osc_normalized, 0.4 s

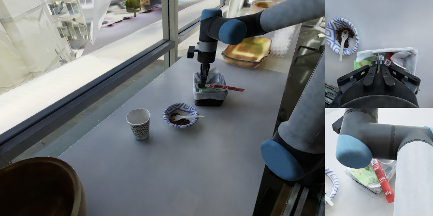R 468 -45 96, -6 9 -99, 53 -84 -10, 5. Camera 106 576 561, 54 -52 -66, -72 -69 -4

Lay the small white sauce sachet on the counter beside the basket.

[0.005, -0.016, 0.131, 0.000, 0.000, 0.000, 1.00]
